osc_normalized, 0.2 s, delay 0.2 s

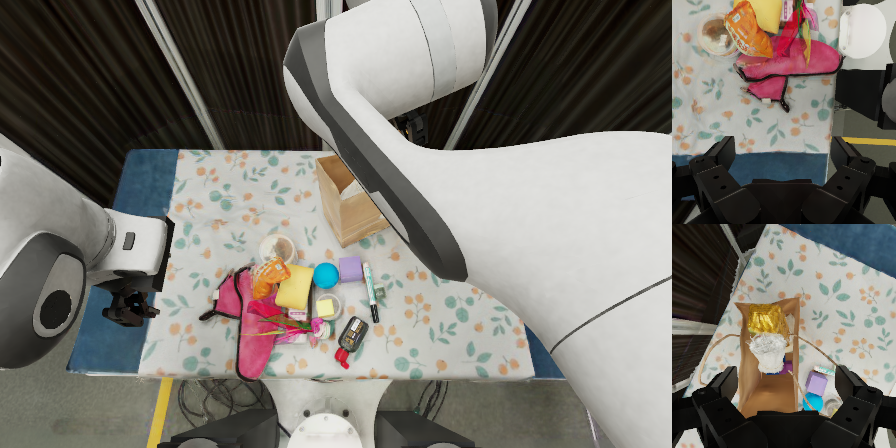R 570 -123 396, 9 -17 -98, -89 -45 0, 85. L 326 254 311, -1 -2 -100, -100 -1 1, 85. Camera 194 -38 873, 39 2 -92, 2 -100 -1

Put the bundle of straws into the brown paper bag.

done
